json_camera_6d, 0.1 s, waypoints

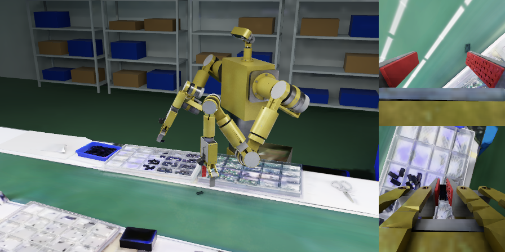R -170 71 1980, -45 82 37, 3 -39 92, 13. L 82 246 1534, 0 94 35, -34 -33 88, 83. Camera 870, 0 -94 -34
{"right": {"position": [-0.170, 0.071, 1.980], "rotation": [-0.894, -0.423, -0.151, 0.032, -0.394, 0.919], "gripper": 0.013}, "left": {"position": [0.082, 0.246, 1.534], "rotation": [-0.940, 0.118, -0.321, -0.342, -0.331, 0.879], "gripper": 0.083}}

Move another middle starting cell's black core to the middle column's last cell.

{"right": {"position": [-0.183, 0.110, 1.952], "rotation": [-0.883, -0.274, -0.382, -0.252, -0.409, 0.877], "gripper": 0.010}, "left": {"position": [0.082, 0.246, 1.534], "rotation": [-0.940, 0.118, -0.320, -0.341, -0.330, 0.880], "gripper": 0.083}}
